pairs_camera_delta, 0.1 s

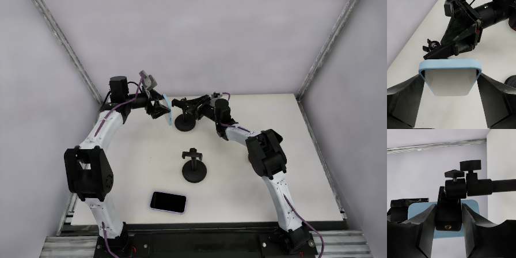R -38 -112 964, -79 -49 37, -3 64 77, 35. L -122 -110 875, 88 -21 44, 43 75 -50, 76. Camera 904, -2 -57 -82

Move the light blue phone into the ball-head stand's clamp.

R: position x=-2 y=+2 z=+5 rotation rx=+0.0 ry=-0.1 rz=+0.1 grip=-35 | L: position x=+7 y=+14 z=-11 rotation rx=-3.9 ry=+2.8 rz=+1.8 grip=-40
